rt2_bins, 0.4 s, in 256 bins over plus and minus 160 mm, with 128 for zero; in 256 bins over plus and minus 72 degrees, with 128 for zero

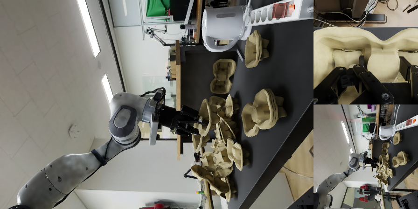R 388 -81 204, -26 17 -95, 6 99 16, 57. Camera -30 -588 298, 73 68 11, 7 9 -99

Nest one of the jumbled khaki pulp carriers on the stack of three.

0 127 107 91 121 135 105 205
